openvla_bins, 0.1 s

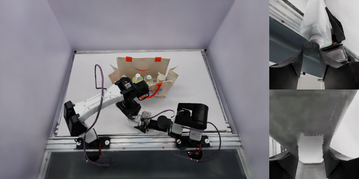R 14 216 939, -94 -11 32, 26 -84 47, 46. L -11 141 793, -3 51 86, 72 -58 38, 34. Camera 963, 0 -50 -87

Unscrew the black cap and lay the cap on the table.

128 127 128 128 128 128 8 128 128 128 129 128 129 0
